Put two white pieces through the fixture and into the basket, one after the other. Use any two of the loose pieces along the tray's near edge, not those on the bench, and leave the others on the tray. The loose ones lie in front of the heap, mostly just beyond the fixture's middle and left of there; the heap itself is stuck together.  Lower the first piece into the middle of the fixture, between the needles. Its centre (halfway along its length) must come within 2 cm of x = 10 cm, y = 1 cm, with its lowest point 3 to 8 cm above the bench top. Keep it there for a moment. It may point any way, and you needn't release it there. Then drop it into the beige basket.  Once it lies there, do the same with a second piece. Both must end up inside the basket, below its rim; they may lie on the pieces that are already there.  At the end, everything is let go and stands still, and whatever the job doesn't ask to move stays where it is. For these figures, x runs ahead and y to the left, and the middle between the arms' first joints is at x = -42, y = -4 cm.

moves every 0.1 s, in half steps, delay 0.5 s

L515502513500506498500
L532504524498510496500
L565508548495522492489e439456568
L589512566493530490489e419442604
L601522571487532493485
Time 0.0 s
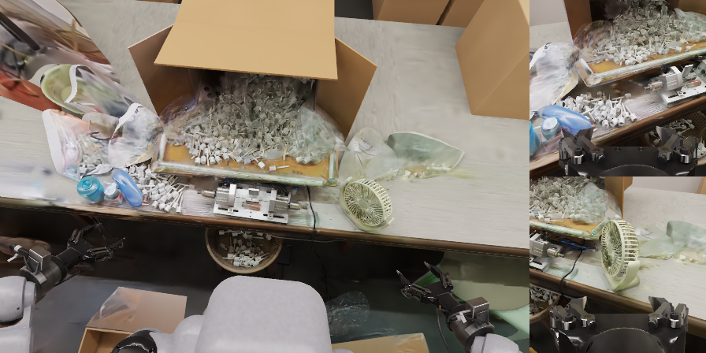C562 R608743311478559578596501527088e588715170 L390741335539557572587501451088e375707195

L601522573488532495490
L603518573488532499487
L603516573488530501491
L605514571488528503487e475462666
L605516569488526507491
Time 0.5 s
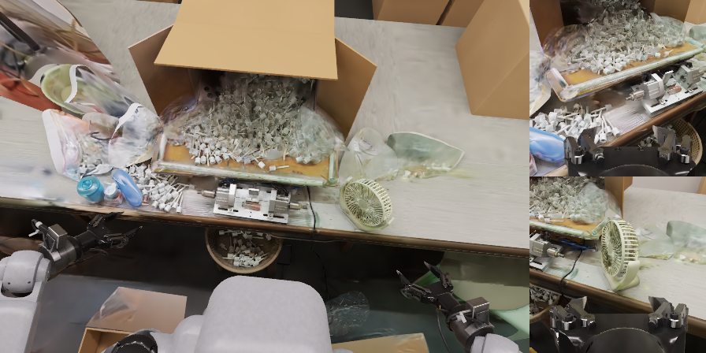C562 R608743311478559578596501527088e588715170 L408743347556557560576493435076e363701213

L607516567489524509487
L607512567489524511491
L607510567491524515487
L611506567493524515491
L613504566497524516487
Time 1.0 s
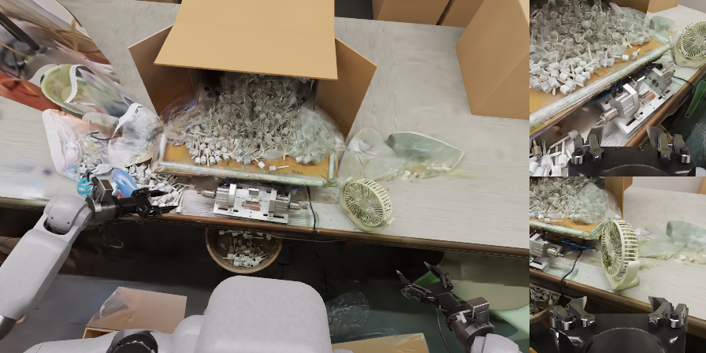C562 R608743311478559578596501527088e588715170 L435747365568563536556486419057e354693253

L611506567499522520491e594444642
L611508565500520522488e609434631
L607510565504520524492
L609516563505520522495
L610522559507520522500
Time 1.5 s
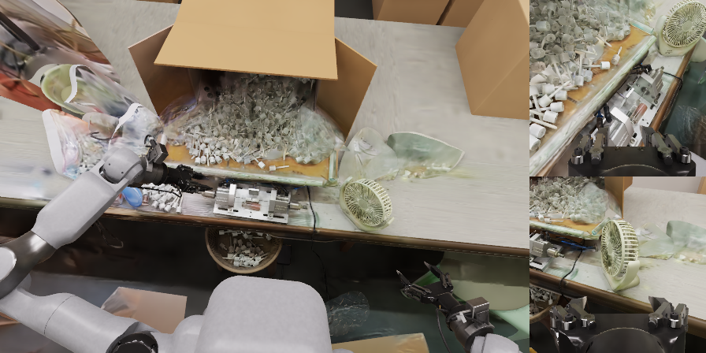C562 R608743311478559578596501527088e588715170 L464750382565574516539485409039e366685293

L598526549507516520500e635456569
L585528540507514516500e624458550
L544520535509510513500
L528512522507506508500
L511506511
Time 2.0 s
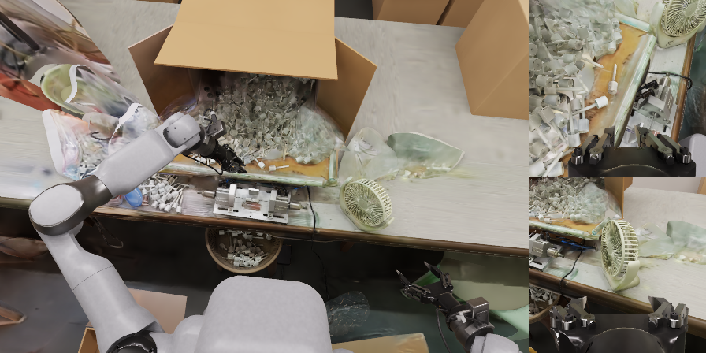C562 R608743311478559578596501527088e588715170 L493753397552585508523495403028e393675321

L506504504e514488501
Le508488499
L498500504
hold
hold
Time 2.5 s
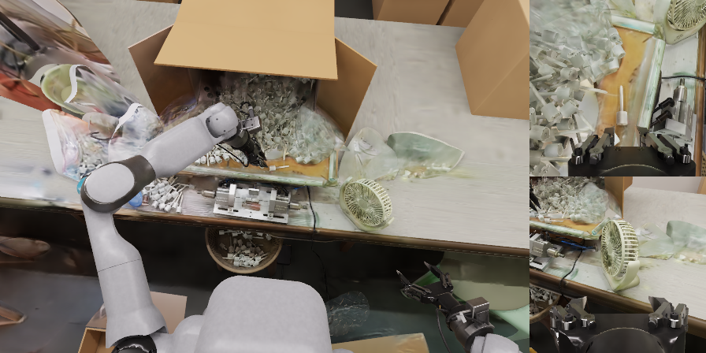C562 R608743311478559578596501527088e588715170 L506757402545589508515501401028e414669331

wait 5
L502510500
L506518502
L514538503
L520554505e535510512
L520552501e537506512
L510544501
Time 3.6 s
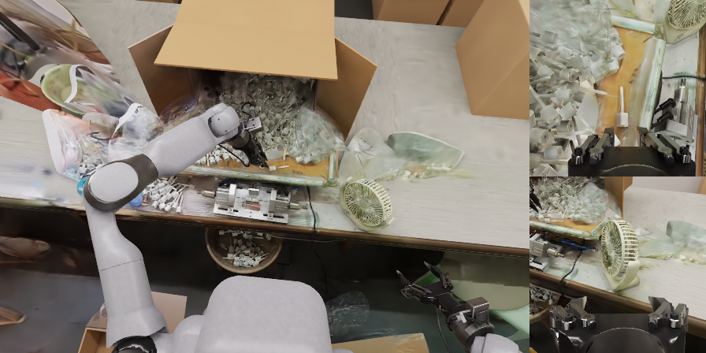C562 R608743311478559578596501527088e588715170 L506758403545589508515502401028e416669331

L506526504
L504520500
L502510500498500500491
L502506500498500500491e514490499
L500504498498500500484e512484499
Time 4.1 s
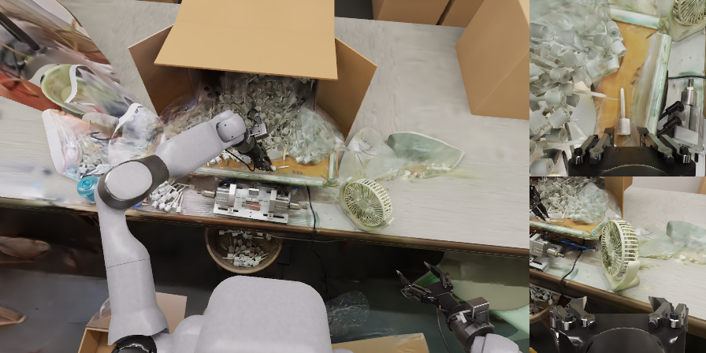C562 R608743311478559578596501527088e588715170 L511767404545589508515502401028e421671333

L496502500500500502489
L496502500500500500492
L498502498500500500492
L498494498500498500492
L500484498
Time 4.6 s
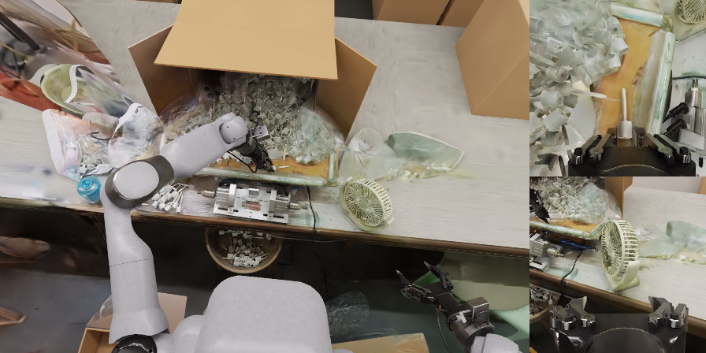C562 R608743311478559578596501527088e588715170 L512770404545589507515500401018e423671334

L494458494508494497490e479456481
L489440489516488495490e454438467
L483444483518488497490
L486458477514490497490
L497478482506496498490
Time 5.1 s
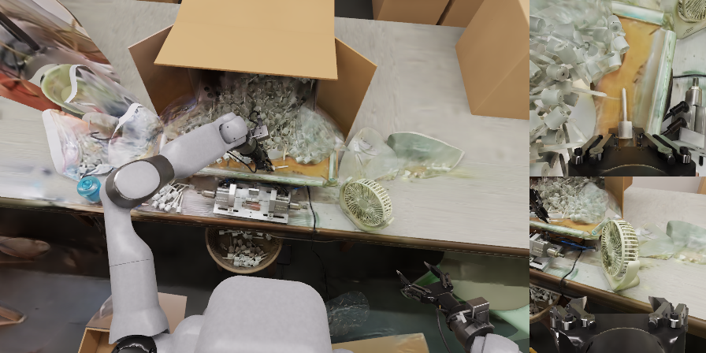C562 R608743311478559578596501527088e588715170 L511769404544589508516501401018e422668332

L501492490e501482492
L500500496e508488497
hold
hold
hold
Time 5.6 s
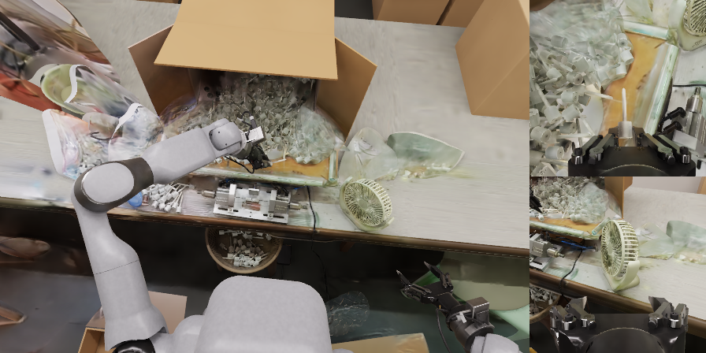C562 R608743311478559578596501527088e588715170 L509758402546586523525512404018e414660327

hold
L491500489502498500490
L485500479504496500490
L465500454508494497490
L449500435512492495490e432468450
L440504418514490495490e422466439
L436508410514488497490
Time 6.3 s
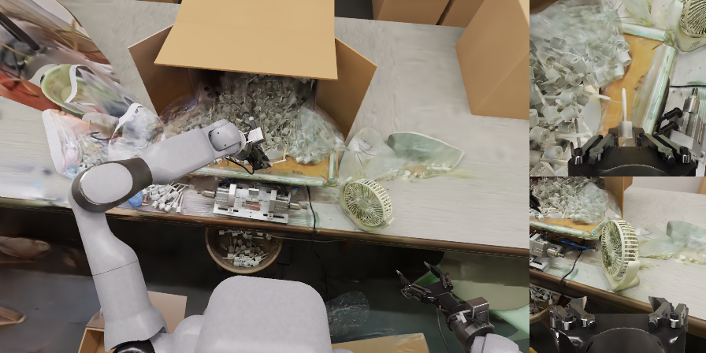C562 R608743311478559578596501527088e588715170 L508758401546586524526513404018e411658325

L440532408514488495490
L446552411516488495490
L463586430514488497490
L482610447514488495490
L492594468506492498490
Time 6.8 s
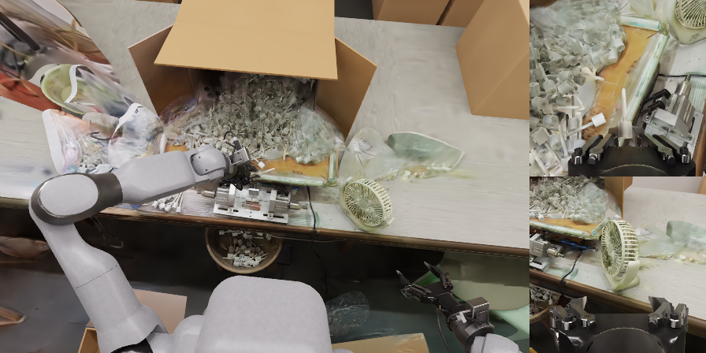C562 R608743311478559578596501527088e588715170 L495757388546580538535523409018e397655317

L494572476
L502532498
L498520500
L498508502
L498504504
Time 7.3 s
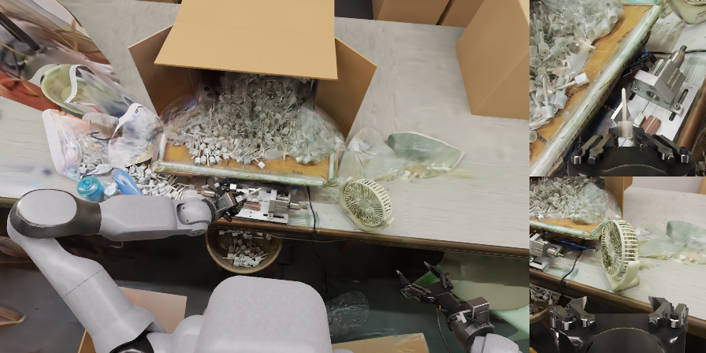C562 R608743311478559578596501527088e588715170 L487776374544573553545533417018e387663313

hold
hold
hold
hold
hold
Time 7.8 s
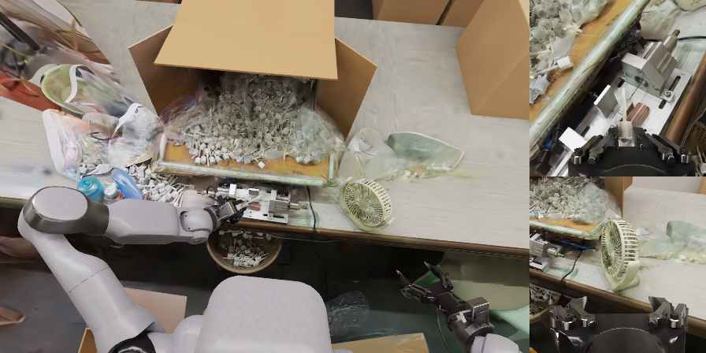C562 R608743311478559578596501527088e588715170 L487780374544573553545533417018e388667316

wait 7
L499490492500498500490
L497482486498494500490
L486474449494490500490
L476470417492486501490
L468486388488486501490
L461502376488488501490
L462540382488486501490e465542480
L466568390488486501490e482560505
L479602421484486501490
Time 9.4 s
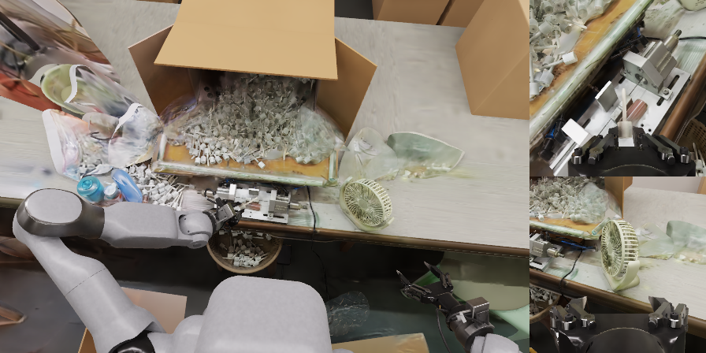C562 R608743311478559578596501527088e588715170 L483777366538575555552531421018e385667313

L486622449484484501490
L493632480486484503490
L497636490486484503490
L498632504490486503490e547600539
L498632506492488503490e546596531
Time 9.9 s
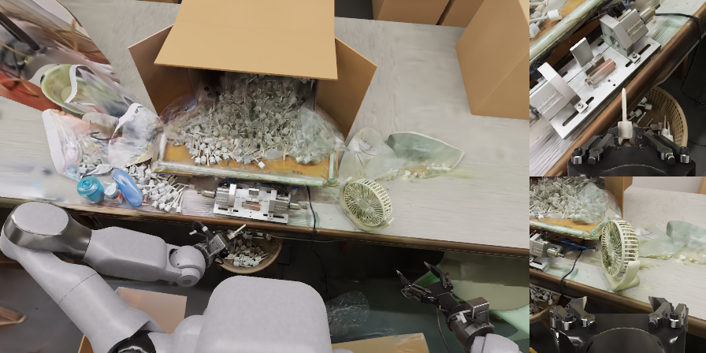C562 R608743311478559578596501527088e588715170 L475788341531580552562524426018e381676312

L499632512494492502490
L499630516
L497614520
L497598518e564546522
L499566514e562520526
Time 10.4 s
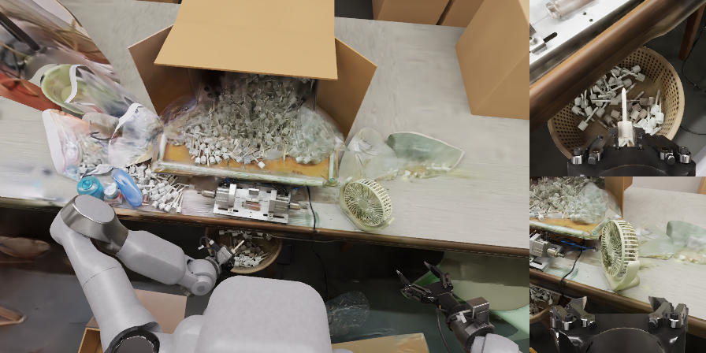C562 R608743311478559578596501527088e588715170 L474820340523585548572519433018e392697323

L497542510
L494522504500500502514
L498510500500500500514e533490516
L500502500500500500511e531486516
hold
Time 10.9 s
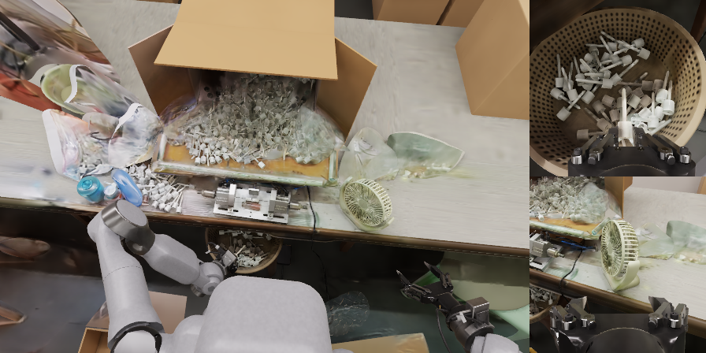C562 R608743311478559578596501527088e588715170 L475846344522586547573518434018e404712328

hold
hold
hold
hold
R487494517502494504500 L496478496500500500505
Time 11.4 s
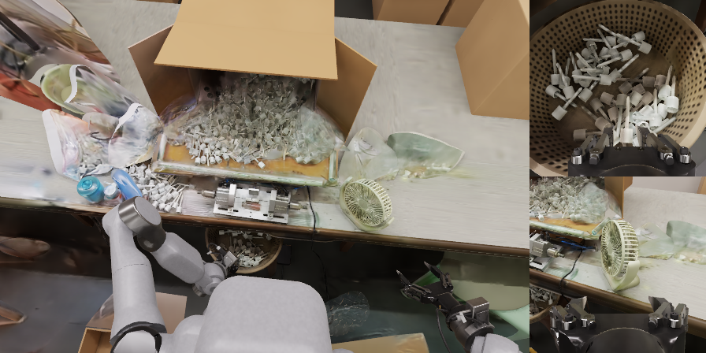C562 R608743311478559578596501527088e589715170 L474849344521586547573518434030e411712331

R472488534505488508500 L493458490500500500505
R444480566505478516490e573464547 L486416477500500500514
R424474589503472522490e599448573 L480386467500502500512e466402498
R414484596497470520485 L454382469500502498518e441390480
R414486594495472518491 L426392473500500498512
R410488596491474515487e593450626 L390430481498498500518
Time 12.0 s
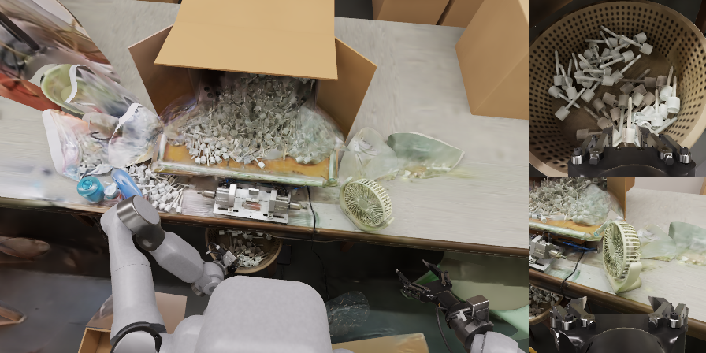C562 R605742314473557578595503531088e594714175 L473845344521585547573519434034e408706330

R410492596489476511491e583438637 L377460488498500500513
R408500592486476505487 L358484498500498502519e393442403
R410502590484478503491 L356490500500498502513e398452393
R408504588484482497487 L368494503500496502515
R410506588483486493491 L382494508500496502509
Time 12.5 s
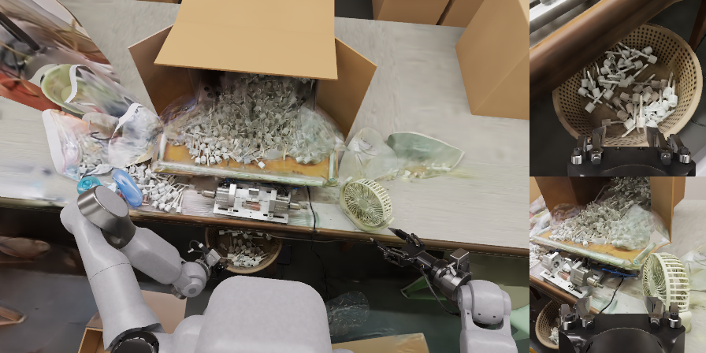C562 R582736338445550566582520553069e616705198 L459820338523585547572518433058e393686323

R404508585483486489487 L418496506500498502508
R406514585483488485491 L444496508e477486461
R402520585485488479487 L478498503e484496477
R402524585488490475491 L490500503
R403526583492492470488
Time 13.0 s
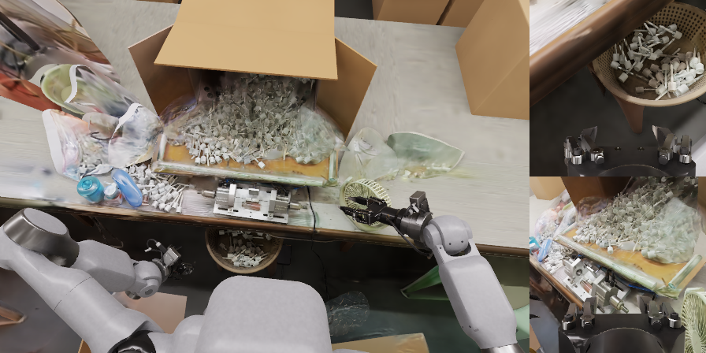C562 R557736361433558547571529564051e627690237 L427817337523586546572517433083e373673303

R407534582494494468492e394398644
R411544578498496466495
R415550578500496464500
R420554564502496470500e370454599
R434556557506498472500
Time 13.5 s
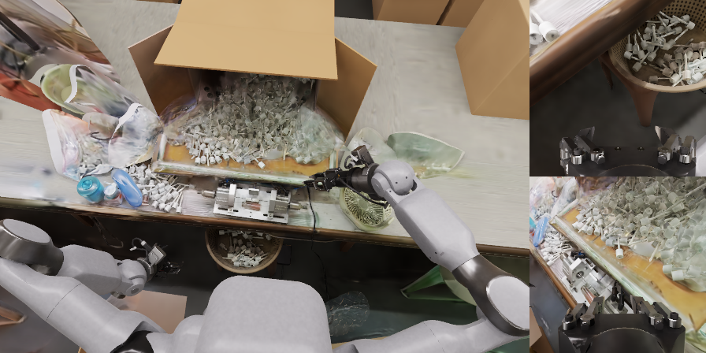C562 R530742383442575532569524568033e616673277 L420817338521586547572519433086e369670297

R463540541505500480500
R471526522501500488500e436482528
R493512515502500494500e461478511
R501500508
R506498504
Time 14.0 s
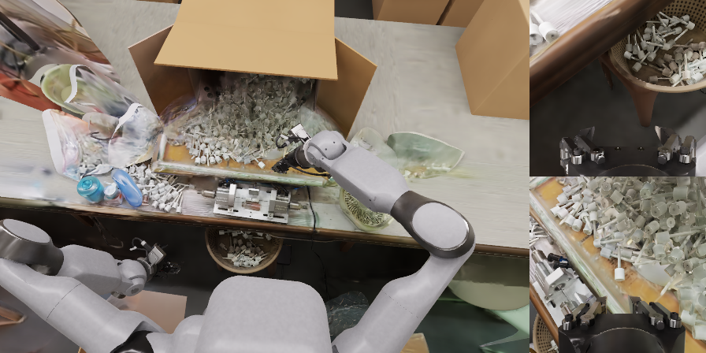C562 R508755400465588531571503570029e589658305 L420817338521586547572519433086e369670297

hold
hold
R496506506
R493514509
R485534515e459498517
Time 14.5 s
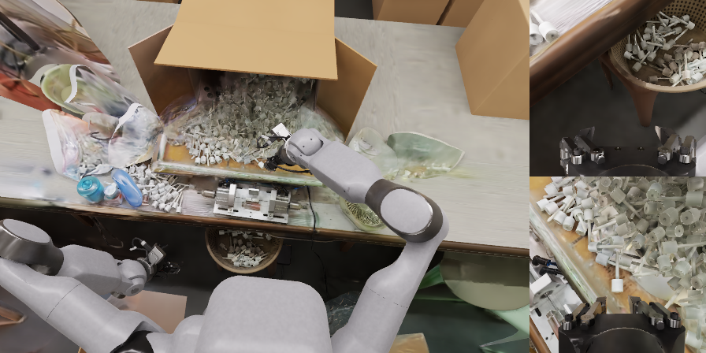C562 R504759403469590532571499571029e577655311 L420817338521586547572519433086e369670297

R481546521e447502524
R487542519500502498500
R491534517
R493526509
R494516506e478498507
R498508504500500500491e478490503
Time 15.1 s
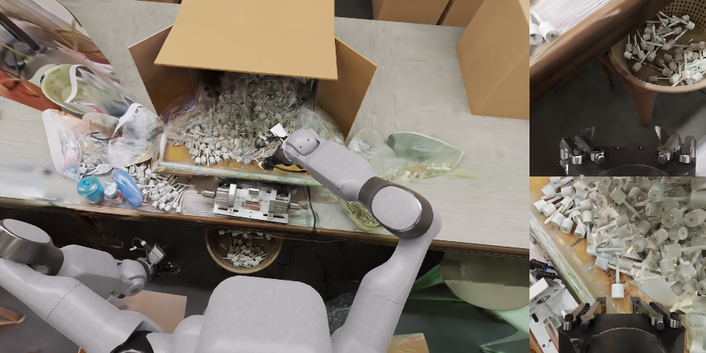C562 R501764405469590532570499571029e573656313 L420817338521586547572519433086e369670297

R500502502500500500491
R502500504500500500484
R498500502500500500489
R498500500500500500492
R500502498500500500493
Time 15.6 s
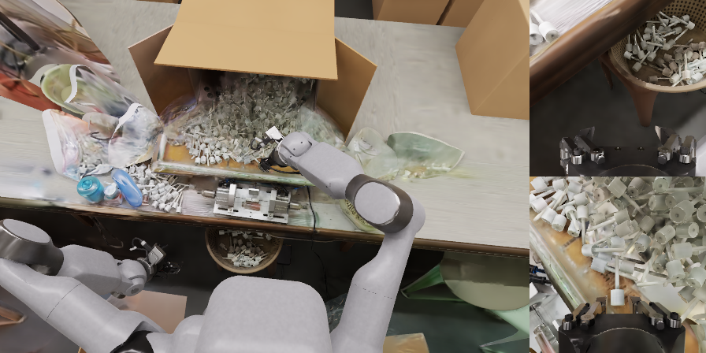C562 R499769408469590532571499571026e567658316 L420817338521586547572519433086e369670297

R506496494500500500493e494484494
R511490489e497478490
R515470481
R514454473502502502490
R506442478
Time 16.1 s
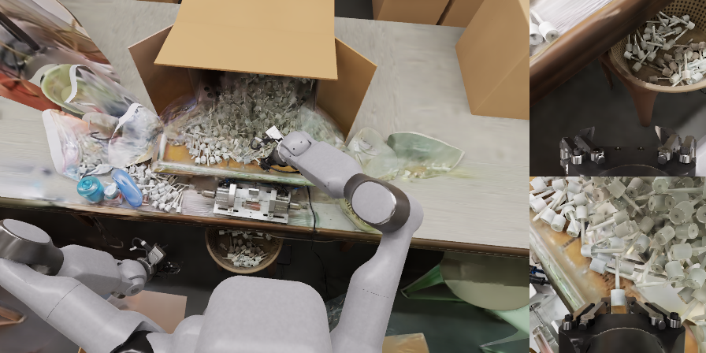C562 R499769408469590532571499570018e566657316 L420817338521586547572519433086e369670297

R493442482502500504490
R489464491
R498488498
hold
hold
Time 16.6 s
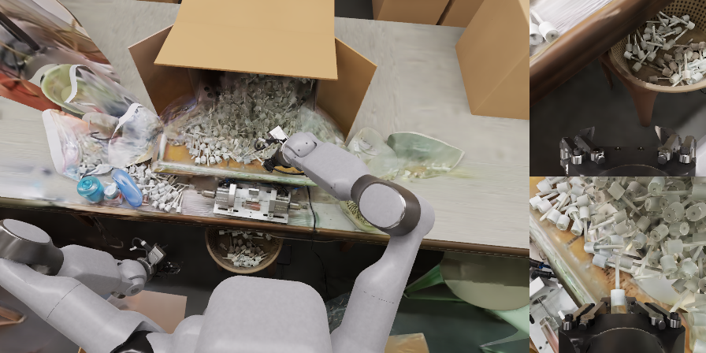C562 R503761404469589533572499569018e569651312 L420817338521586547572519433086e369670297

hold
R495500482
R492500464
R479500425
R471502398
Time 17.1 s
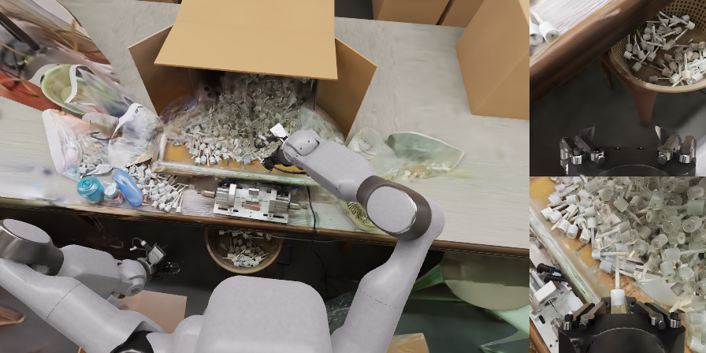C562 R501757403468588534572499570018e571646308 L420817338521586547572519433086e369670297

R466528382e510470473
R468552386e505486488
R484588415
R490608445
R500590472
R499556486e514546523
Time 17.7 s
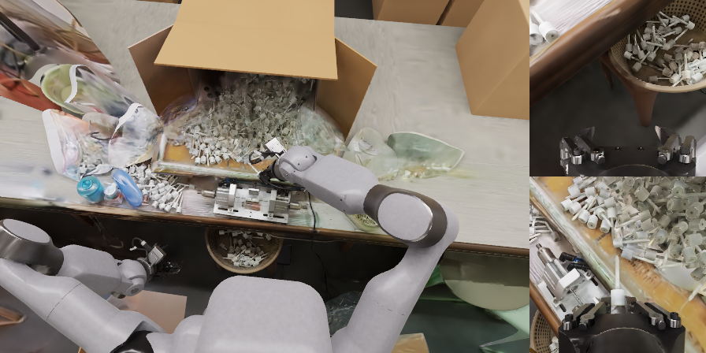C562 R496758386467588535572499569018e573644306 L420817338521586547572519433086e369670297

R500524500e521536513
R500516500
R498504502
hold
hold
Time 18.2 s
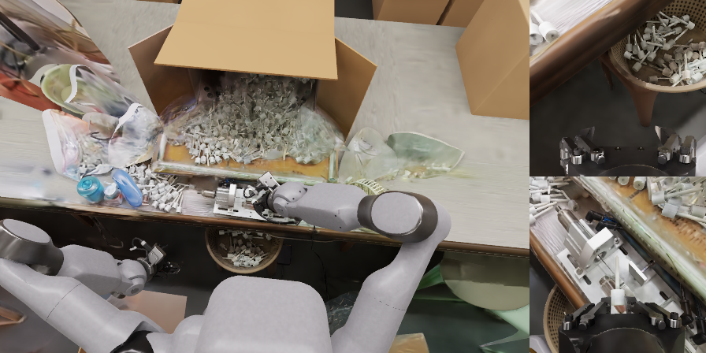C562 R494778373468588534571499570018e573648309 L420817338521586547572519433086e369670297

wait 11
R499490492500502500490
R499482486500504498490
R496474446500508498490
R494472410500510496490
R489490374500508496490e521488481
R491504364500508496490e518502493
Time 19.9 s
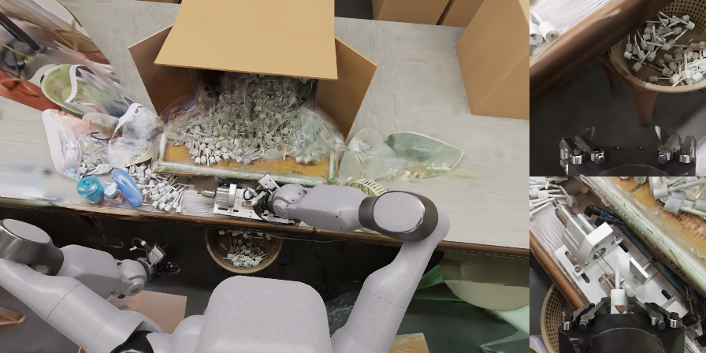C562 R494779373468588534572499569018e576651309 L420817338521586547572519433086e369670297

R493544364496510496490
R492570378496508496490
R496606412496508494490
R500624446496510494490e465620569
R502634476496510494490e478644562
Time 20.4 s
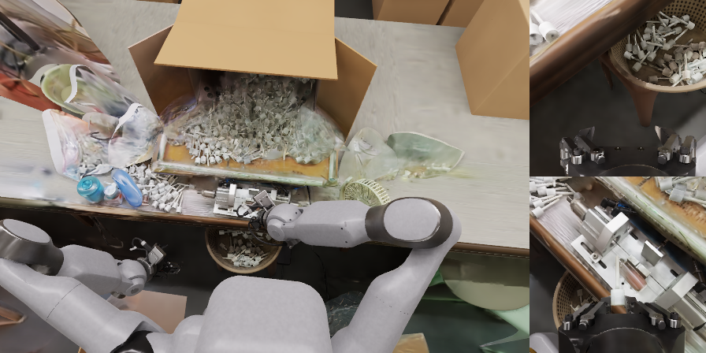C562 R493775353475589539579495561018e576650308 L420817338521586547572519433086e369670297

R499634490498512496490
R502634504500512494490
R504634506498510494490e489640517
R505630520500506496490e508636501
R507632522
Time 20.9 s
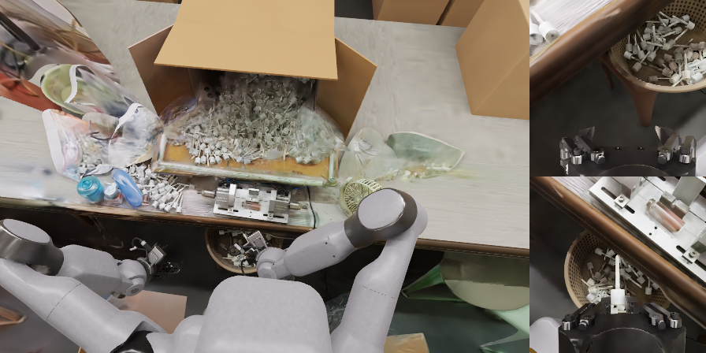C562 R492800336482590540584493554018e570669318 L420817338521586547572519433086e369670297

R506614528
R508598526
R505564522e497550490
R505542512e503536492
R500520506498500502515
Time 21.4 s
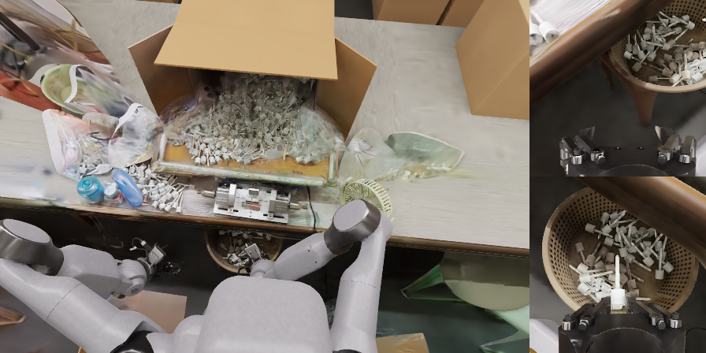C562 R492833339487590541587491548018e565700324 L420817338521586547572519433086e369670297

R500508502498500502515
R502502502500500500512
hold
hold
hold
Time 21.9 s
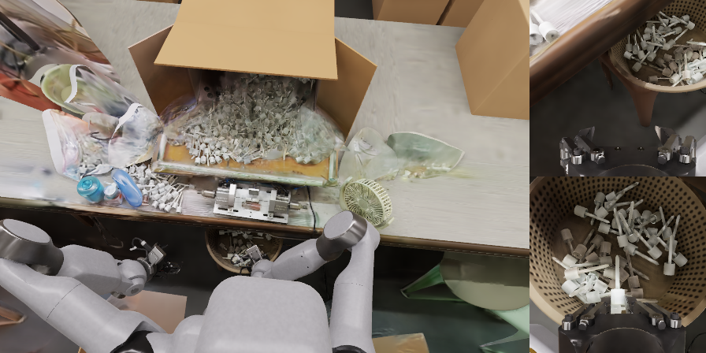C562 R493849343487590541587491548019e563713323 L420817338521586547572519433086e369670297

R499478492
R499458484
R498414470500500500521
R501384456500500500521
R499382450500498502540
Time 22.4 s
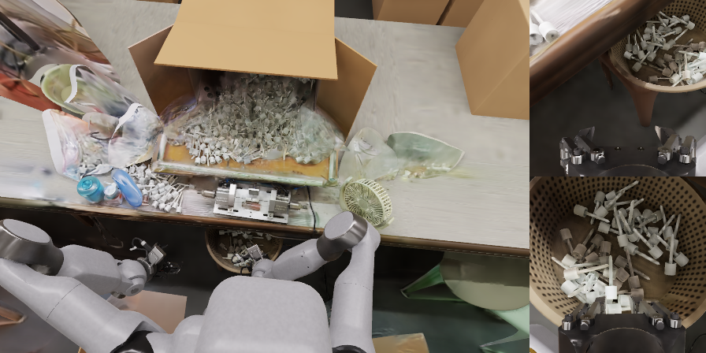C562 R493849343487590541587491548031e564711322 L420817338521586547572519433086e369670297

R500396448498498502531e543448489
R501430462498500502529e535472490
R498456474498500502514
R501480488500500500507
R500490498
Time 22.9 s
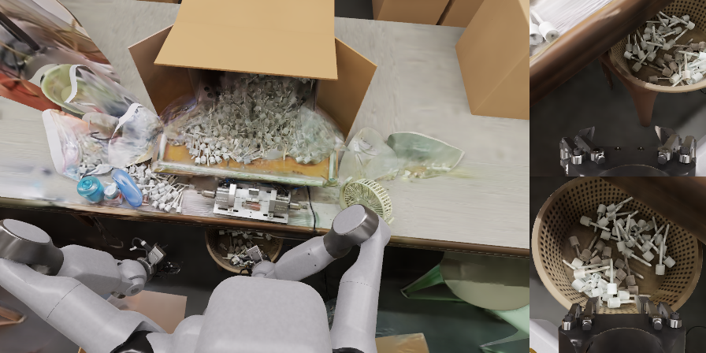C562 R494828336488590541587490548059e568702323 L420817338521586547572519433086e369670297

hold
hold
hold
hold
hold
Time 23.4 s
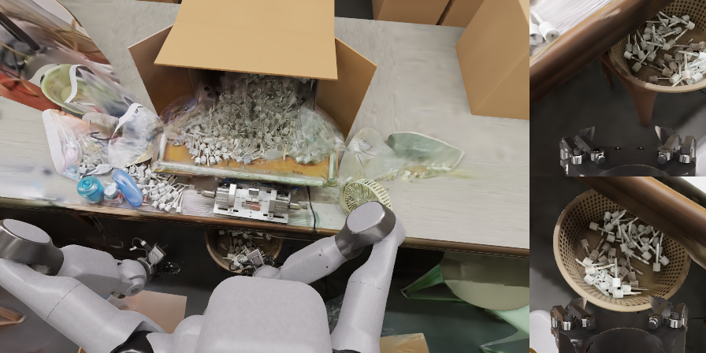C562 R494818330487590541587491548087e573695322 L420817338521586547572519433086e369670297

hold
hold
hold
hold
hold
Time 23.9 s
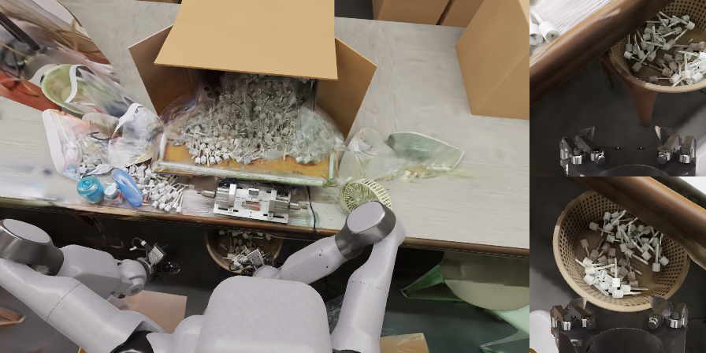C562 R494818330487590541587491548087e573695322 L420817338521586547572519433086e369670297

hold
hold
hold
hold
hold
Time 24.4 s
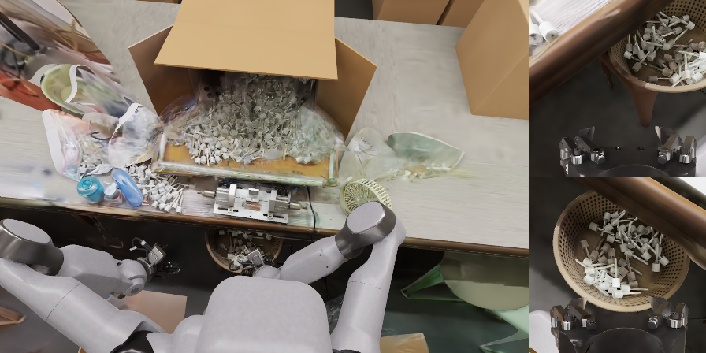C562 R494818330487590541587491548087e573695322 L420817338521586547572519433086e369670297

done
